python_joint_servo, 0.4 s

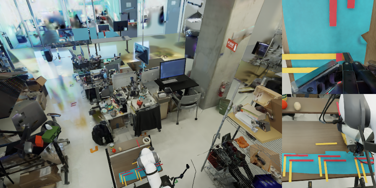R joints 10 46 -21 -115 38 156 49, 559 -141 42, 2 1 -100, 100 1 2, 0. Camera -528 370 2040, 77 -27 -57, -33 -95 0
arm.servo_j([0.167, 0.807, -0.366, -1.999, 0.660, 2.721, 0.863])
arm.gripper.move(0.000)

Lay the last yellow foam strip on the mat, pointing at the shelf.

arm.servo_j([0.304, 0.822, -0.414, -1.914, 0.597, 2.625, 1.032])
arm.gripper.move(0.031)
